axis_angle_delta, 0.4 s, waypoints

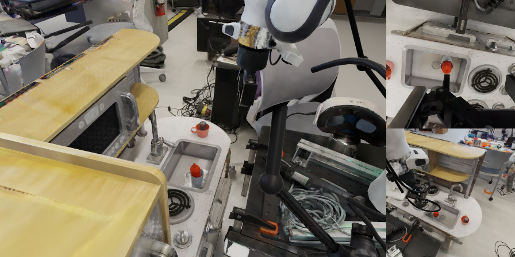R 404 -93 313, 6 3 -100, -24 97 1, 72. Camera 315 546 698, 27 -76 -59, -94 -34 0

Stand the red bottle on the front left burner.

position: 3.7 -0.9 -5.4; rotation: 0.09 -0.31 0.95 6.0; gripper: 7.3
